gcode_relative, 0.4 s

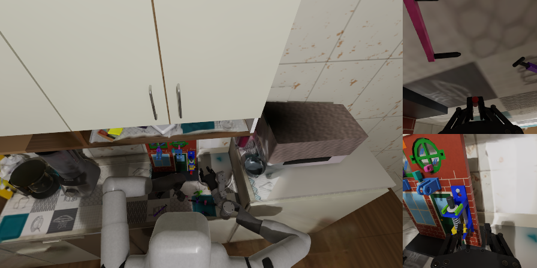R 504 -75 210, 91 41 -4, 39 -90 -16, 34. L 447 208 20, 13 49 -86, -96 27 1, 9. Camera -78 -32 1231, 63 -2 -77, -1 -100 2

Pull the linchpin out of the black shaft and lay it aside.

T1 G91 G1 X0.0 Y0.0 Z0.0 A0.0 B0.0 C0.0 S33.9
T2 G91 G1 X0.0 Y0.3 Z-8.7 A0.1 B-0.1 C-0.1 S0.0
